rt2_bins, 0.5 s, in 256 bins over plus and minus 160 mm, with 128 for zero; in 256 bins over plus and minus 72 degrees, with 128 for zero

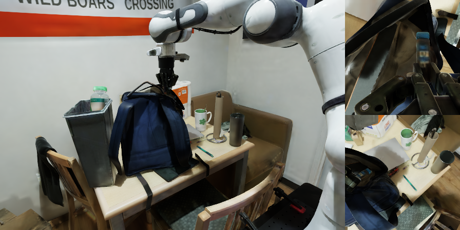R 707 62 375, -1 1 -100, -98 -22 1, 19. Camera -61 516 588, 80 -49 -35, -54 -84 -4

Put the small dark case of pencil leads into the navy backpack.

0 137 135 81 153 135 128 255
